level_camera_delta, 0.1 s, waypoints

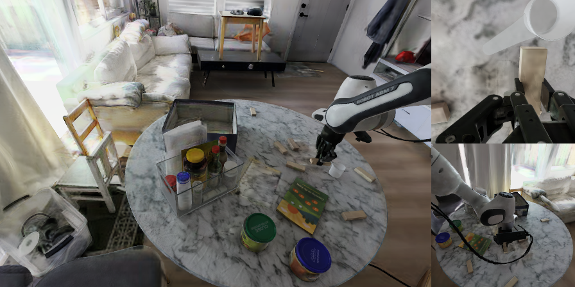R 451 558 610, 0 100 -1, -7 0 -100, 24. Camera 609, 4 63 78, 100 -6 0

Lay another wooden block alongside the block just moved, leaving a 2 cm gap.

R500494499500501500476
